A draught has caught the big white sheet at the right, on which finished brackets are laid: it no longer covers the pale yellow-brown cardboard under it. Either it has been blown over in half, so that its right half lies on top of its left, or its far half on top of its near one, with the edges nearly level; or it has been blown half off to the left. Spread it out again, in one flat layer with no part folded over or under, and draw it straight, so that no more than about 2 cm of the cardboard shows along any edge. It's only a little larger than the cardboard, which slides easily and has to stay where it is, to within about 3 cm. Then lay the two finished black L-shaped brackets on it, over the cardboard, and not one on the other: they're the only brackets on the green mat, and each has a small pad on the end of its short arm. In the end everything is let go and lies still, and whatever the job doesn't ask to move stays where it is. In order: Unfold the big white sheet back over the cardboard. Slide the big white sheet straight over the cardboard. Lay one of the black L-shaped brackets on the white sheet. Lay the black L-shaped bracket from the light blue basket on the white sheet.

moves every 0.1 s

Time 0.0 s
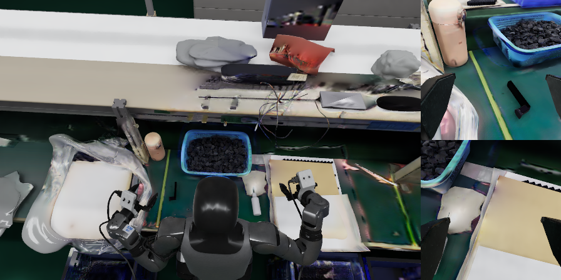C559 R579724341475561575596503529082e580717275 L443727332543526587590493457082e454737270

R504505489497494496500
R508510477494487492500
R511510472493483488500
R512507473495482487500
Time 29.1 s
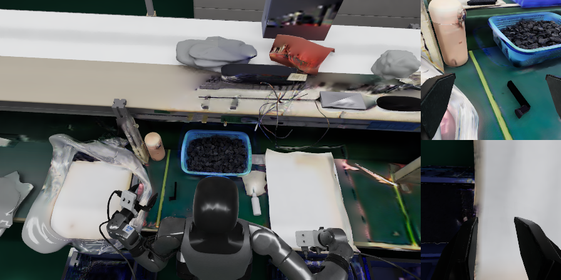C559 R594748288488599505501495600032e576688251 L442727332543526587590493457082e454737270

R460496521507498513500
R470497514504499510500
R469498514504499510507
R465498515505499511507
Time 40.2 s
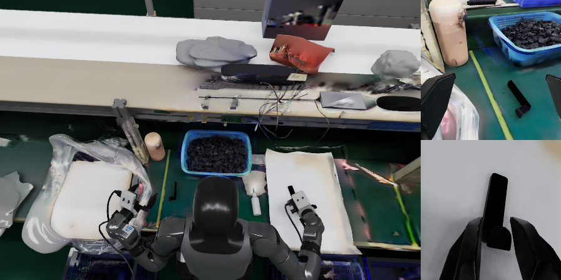C559 R593756334492563577587467536032e575715260 L441727332543526586590493457082e453736270

R500498500500500500515 L484495499
L486495499e487489491
R499493498 L487495499e487487488
R499488497 L489494499
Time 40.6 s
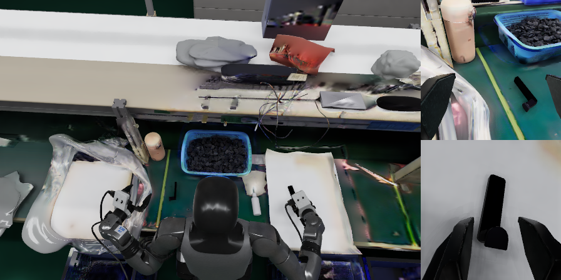C559 R593754334492563577587466536040e575714259 L436726331542528586590493458082e448732268

R499484496 L489493500
R499483497 L487494499
R499487498 L489495499e491488492
R496487499500499501500 L494496499e493489489
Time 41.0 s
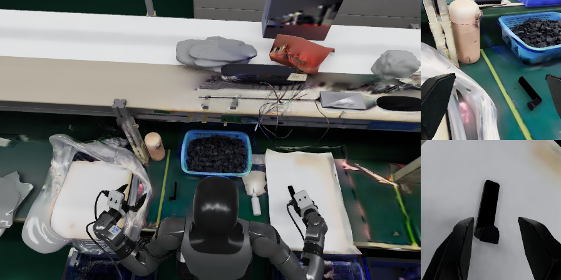C559 R593749333492563577587466536040e575711258 L432725331542528586590493458082e446730267

R494487499500497501500 L499497500
R492485498500496501500 L501497501
R491484498501496502500 L500498501
R492486499501497502500 L499498500
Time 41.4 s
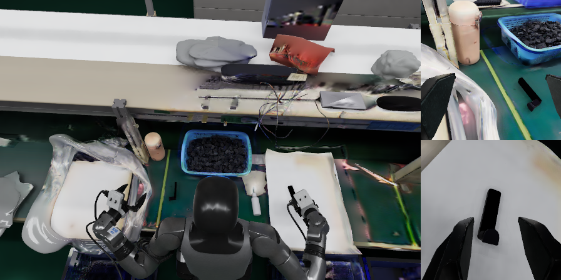C559 R591744332489563577586467540040e576709256 L433724331543526586590493457082e445728265

R489491502501494502500 Le497493493
R486495504501491503500 Le497492492
R483497505501489503500
R483498505501489503500
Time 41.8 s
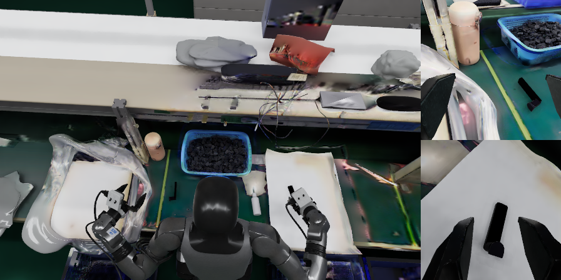C559 R586742334479561576582468548040e576709257 L432724331543526586590493457082e444727264

R483500505501489503500
R483501505501490504500
R482501505501490504500
R482501505501490504500
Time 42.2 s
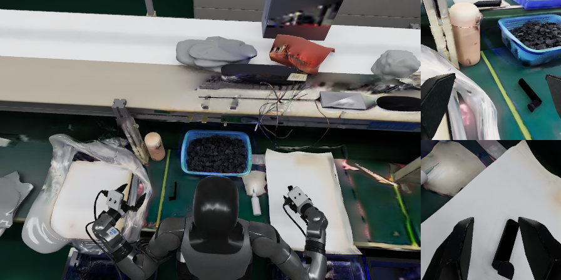C559 R581742335470559575577469556040e577709259 L432724331543526587590493457082e444727264

R485501504500492503500 Le498494494
R486501504500492503500 Le498494494
R484500504500491503500
R483500505501490503500
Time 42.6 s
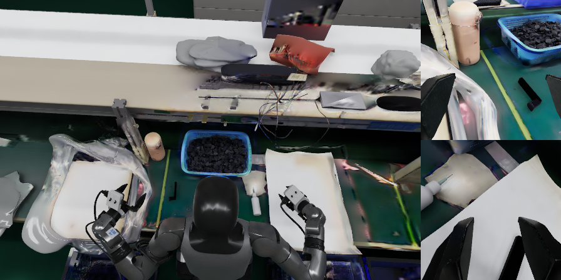C559 R576742337460558572571470563040e578710261 L432724331543526586590493457082e444725262

R482501505501490504500
R486501504501492503500
R486501503500492503500
R484501504500491503500
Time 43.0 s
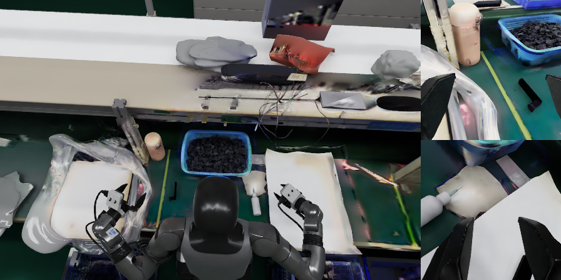C559 R571742339452555568565471570040e579711263 L432724331543526587590493457082e444725262

R483500505500490503500
R482501504501490503500
R486501503500491503500
R485501503500491503500
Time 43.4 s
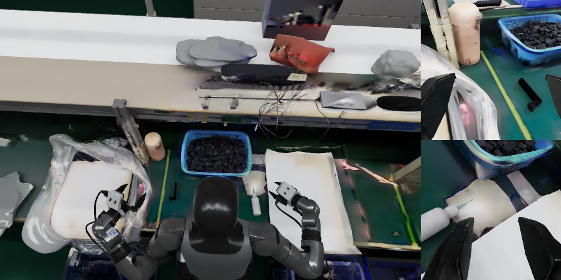C559 R565741341442553563557471577040e580713267 L432724331543526586590493457082e444725262

R485501504500491503500
R483500504501490504500
R483501504501490503500
R485501503500492503500
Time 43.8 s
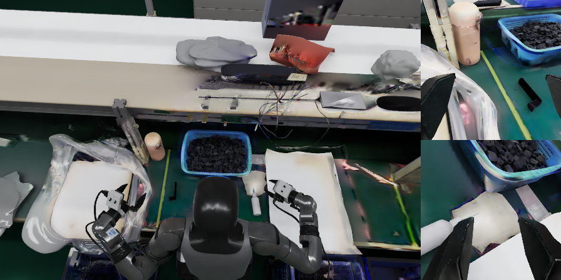C559 R559741343433549556548471583040e580715272 L432724331543526586590493457082e444725262

R485501502500491503500 Le499496496
R484501502500491503500 Le499496496
R483501503501490503500
R482501503500490503500
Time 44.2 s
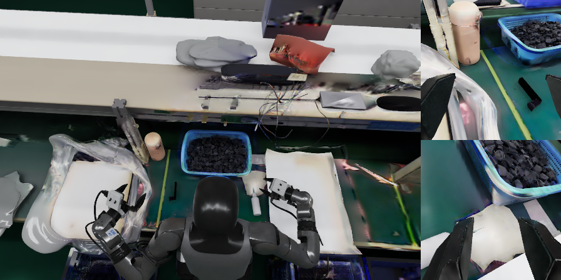C559 R554741344426547549540471587040e580716275 L432724331543526586590493457082e444724261

R486501502500491502500
R485502501500491502500
R484502502500491503500
R482501502501490503500
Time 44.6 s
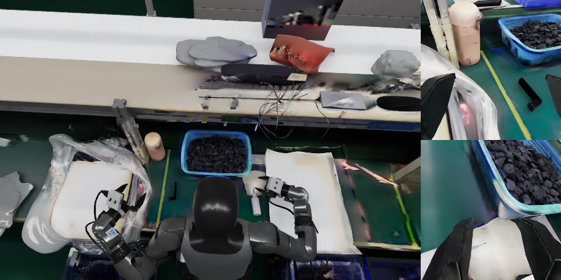C559 R550741345421544542532471590040e580718279 L432724331543526586590493457082e444724261

R482501502501489503500
R486502501500491502500
R486502501500492500500
R484502500501493499500
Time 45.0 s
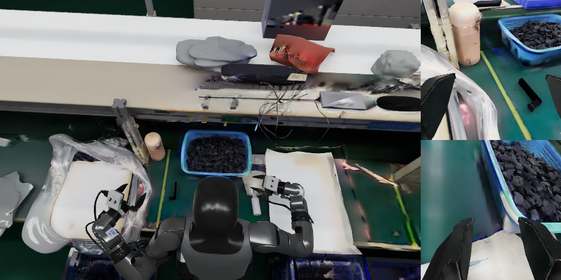C559 R545741345416542534523471593040e579719283 L432724331543526586590493457082e444724261

R481501501502492498500
R480500501503492498500
R481500502503492498500
R484500501502493498500
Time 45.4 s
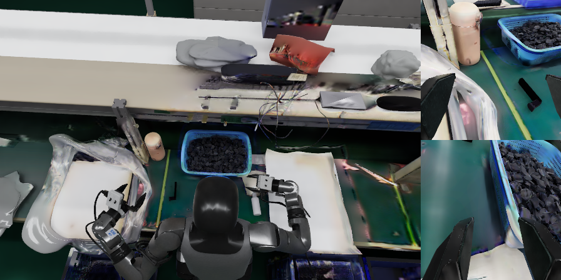C559 R538742346415544528514467593040e578721286 L432724331543526586590493457082e444724261

R484500501502493498500
R482500500502493497500
R481500500502492497500
R481500500502492497500
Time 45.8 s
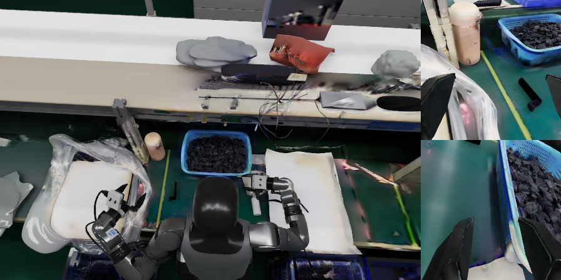C559 R533742346414546523505464593040e577721289 L432724331543526586590493457082e444724261

R480501500503492497500
R482501500502493497500
R482501500502493497500
R482500499502493497500
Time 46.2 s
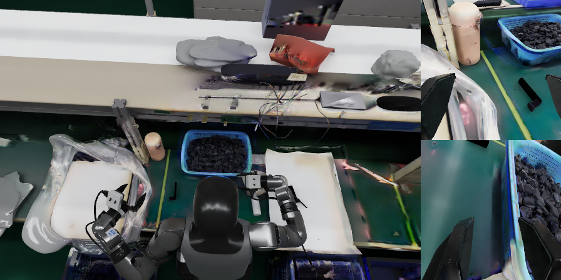C559 R528742346414549518497461592040e576722292 L432724331543526586590493457082e444724261

R480501498503492497500
R480501498503492497500
R480500499503492497500
R482500499502493497500
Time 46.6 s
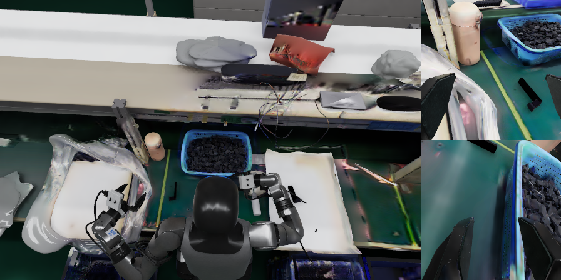C559 R522743346415551513488458590040e574723296 L432724331543526586590493457082e444724261

R482500499502493497500
R481501498502492497500
R480501498503492497500
R480501498503492496500
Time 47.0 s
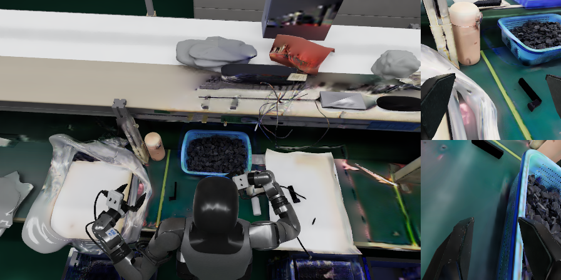C559 R516743345416554508479455587040e572724299 L432724331543526586590493457082e444724261

R481501498503492496500
R482500498502493497500
R482500497502492497500
R481500498502492497500
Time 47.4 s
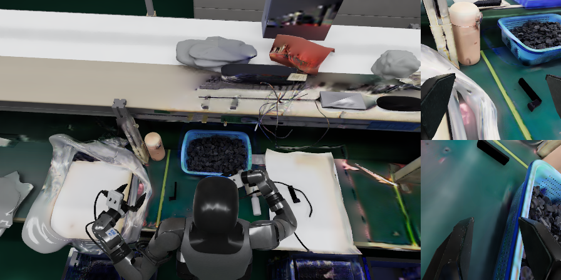C559 R510743345418557503471453584040e569724303 L432724331543526586590493457082e444724261

R481501498503492496500
R482502498503492496500
R482502498503492496500
R483501498502493496500
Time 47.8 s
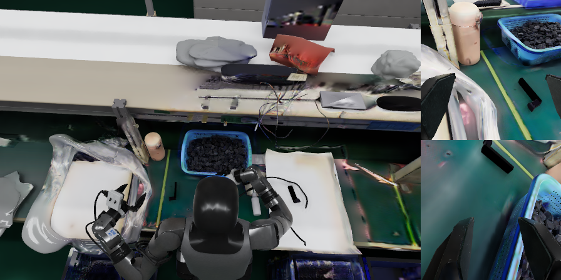C559 R504744345420560499462452579040e566724307 L432724331543526586590493457082e444724261

R483501498502493496500
R482501498502492496500
R481501498503491496500
R482502498503492496500
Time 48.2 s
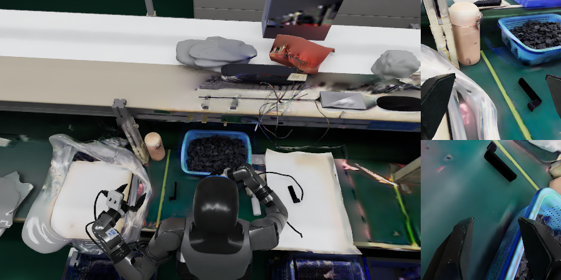C559 R499744344423563494454451574040e562724311 L432724331543526586590493457082e444724261

R482502498503492496500
R486501498503493496500
R486501498503492496500
R484501498503491496500
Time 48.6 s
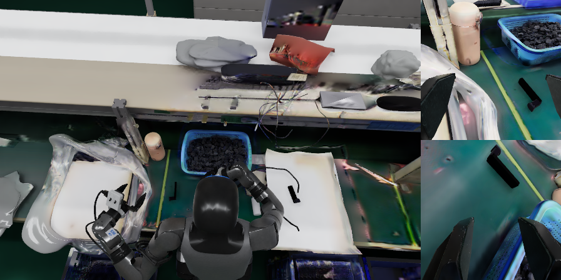C559 R494745344426566490447451569040e559723314 L432724331543526586590493457082e444724261

R481500498504491496500
R482501498504491495500e489490516
R484501498504491495500e490489515
R483502498504493494500
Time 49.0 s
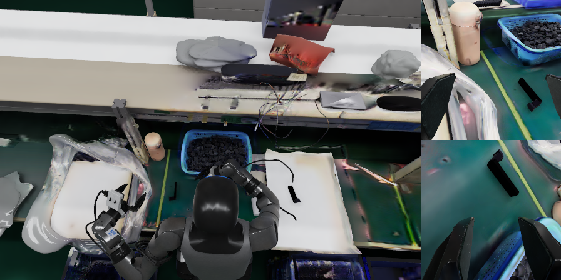C559 R488745344431571487438450561040e554721319 L432724331543526586590493457082e444724261

R482501497505494493500
R482501499507495491500
R484501499507496491500
R484502499508496490500
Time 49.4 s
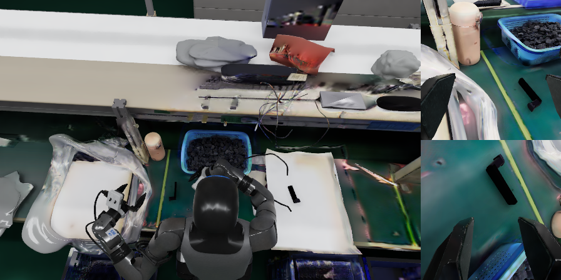C559 R483746343438577489431452554040e549719322 L432724331543526586590493457082e444724261

R484502500509496490500
R483502500509496489500
R488502500507497491500
R489502500507497491500
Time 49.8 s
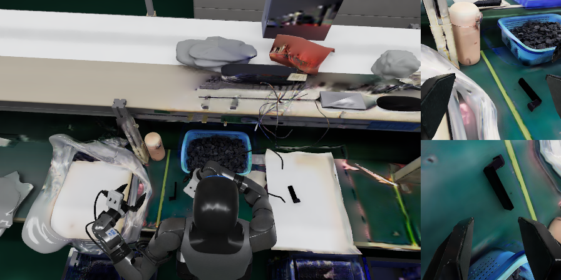C559 R478746342445584493425455547040e543717325 L432724331543526586590493457082e444724261

R489501501508496490500e485486510
R486500501508496490500e482484510
R489502500507497491500
R490502499506497492500
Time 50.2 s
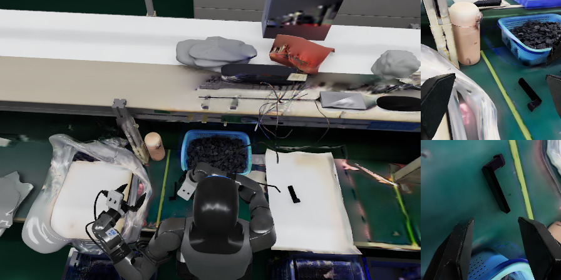C559 R473747342455589499418459540040e537713327 L432724331543526586590493457082e444724261

R491501501507497492500
R492500502507497493500
R493500502506498493500
R493500502506498494500
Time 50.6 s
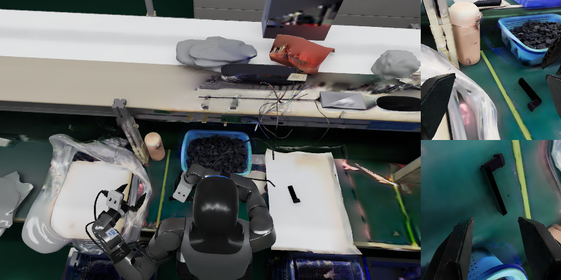C559 R471748342462592503414463535040e533710328 L432724331543526586590493457082e444724261

R493499502505498495500
R495499502505499496500e492488503
R496499502505499496500e492488503
R495500500503498496500
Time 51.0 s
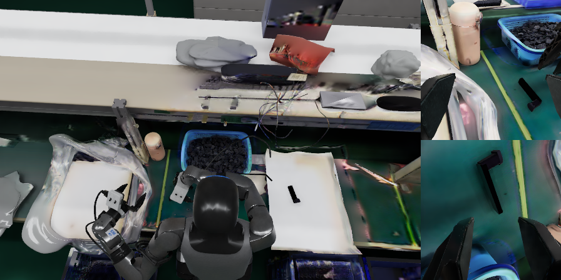C559 R469748342466594508412465531040e530708328 L432724331543526586590493457082e444724261

R495500499503498496500
R494499500503498496500
R495498501504499496500
R495498502504499495500
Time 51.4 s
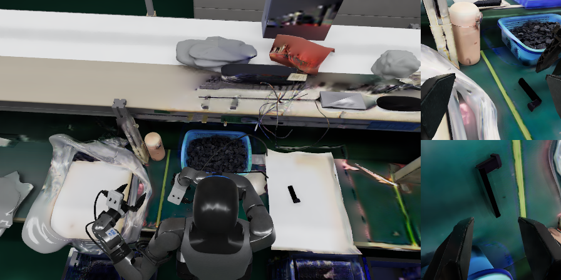C559 R467748342469595509410468529040e527706328 L432724331543526586590493457082e444724261

R495499501504498495500
R495499502505498495500
R496499502505499496500
R496499503505499496500
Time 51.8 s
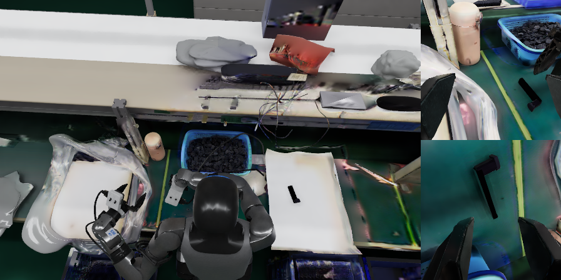C559 R466749341473596512408471527040e524705327 L432724331543526586590493457082e444724261

R497498503504499497500
R498498503503499498500e495491501
R499498502503499498500e497492502
hold
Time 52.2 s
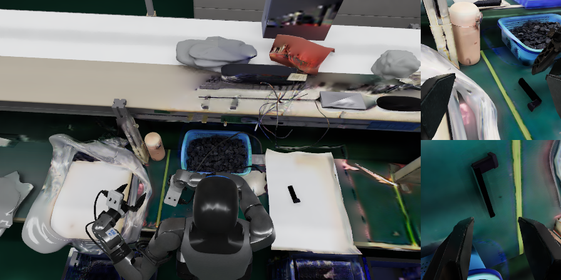C559 R465749342475596514407472525040e522703327 L432724331543526586590493457082e444724261

hold
R499498501
R499498501
hold
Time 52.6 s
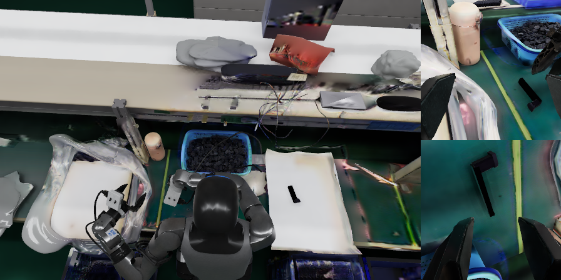C559 R465748342475596515407472524040e522703327 L432724331543526586590493457082e444724261

hold
hold
hold
R499513501
R497524502
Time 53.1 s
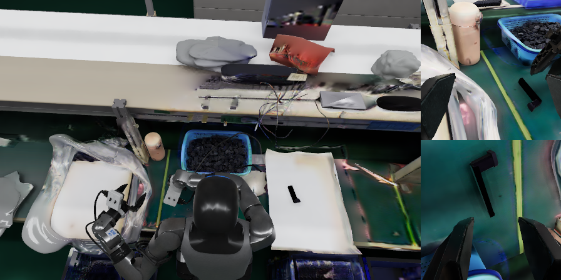C559 R464750342475596515407472525040e521703327 L432724331543526586590493457082e444724261

R498526503
R499522505
R500519504
R500517503
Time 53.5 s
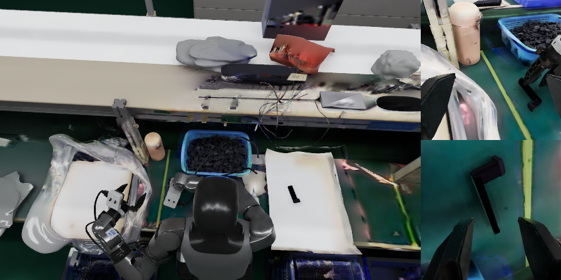C559 R463757343475596515408472526040e519706325 L432724331543526586590493457082e444724261

R501515502500500500500
R501511502
R500510501
R500509501
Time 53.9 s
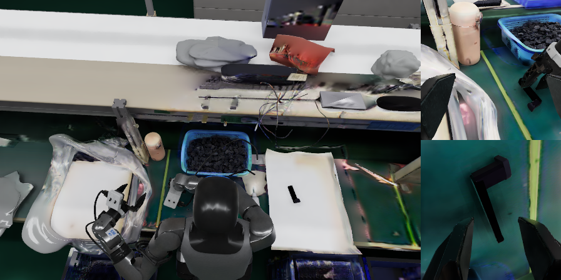C559 R463761343474596514408471526040e518708323 L432724331543526586590493457082e444724261

R500510501
R501510501
R501509500
R501506500501499499461
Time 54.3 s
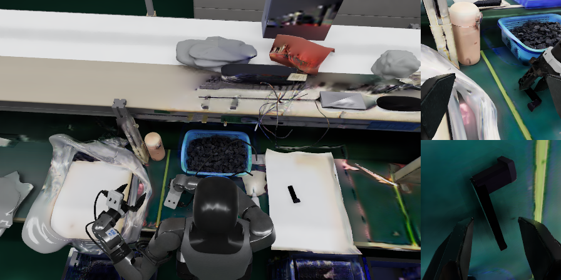C559 R463764344474596515408471527032e517709322 L432724331543526586590493457082e444724261

R501504499501499499461
R501502499500499500476
R501502499500499500495
R500502499500499500495
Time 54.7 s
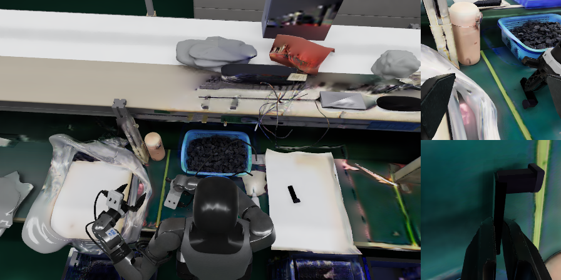C559 R463764344474595515408471526006e517709322 L432724331543526586590493457082e444724261

R501502499500499499495
R501501500
hold
hold
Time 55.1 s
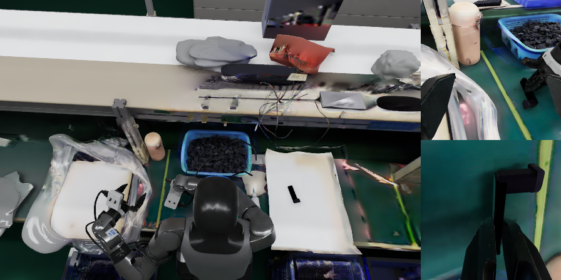C559 R463765344475596515408472526006e518708322 L432724331543526586590493457082e444724261

hold
R504480494
R507459489
R509454485497502505495
R510462483493504508495
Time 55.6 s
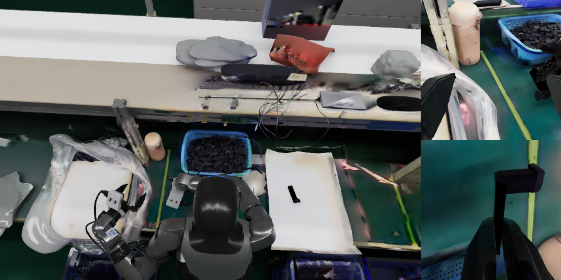C559 R467754342475596514408472526006e524706327 L432724331543526586590493457082e444724261

R512474486488508511495
R510480488486510513495
R510484490484511514495
R511484492484512515495
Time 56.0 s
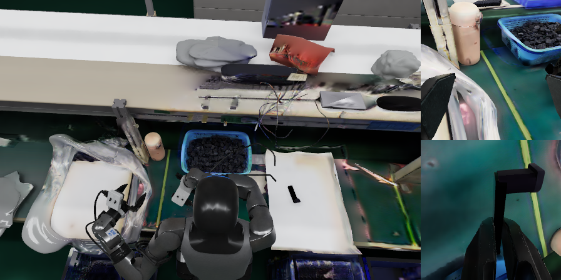C559 R473749338464593502416467543006e534709328 L432724331543526586590493457082e444724261

R513484493485512515495
R514484493485511515495
R514484493486511515495
R514484494485511515495
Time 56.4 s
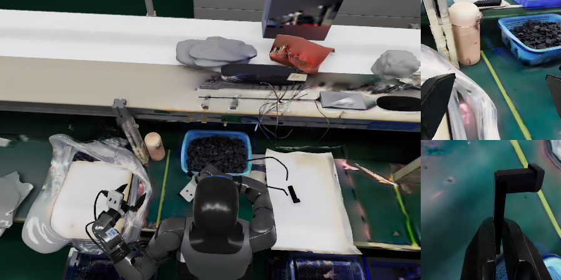C559 R479746336452588492427466560007e544714326 L432724331543526586590493457082e444724261

R515484495486511515495
R515484495486511515495
R516484496486512515494
R516484496486512514495e524507485
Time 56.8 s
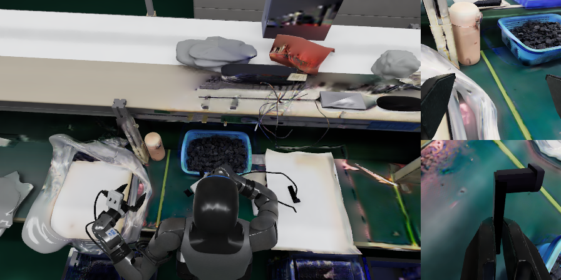C559 R486743335436575484445470578007e554719320 L432724331543526586590493457082e444724261

R517485497486511514495e523506483
R517486496486511514494
R517486497486511515495
R518486498487511515495
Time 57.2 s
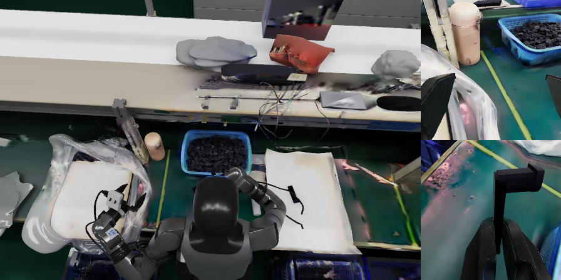C559 R493740333424562481461480590007e562722313 L432724331543526586590493457082e444724261

R525486500493511511495
R532487500499511507494
R537488501507510501495
R538489501511509498495
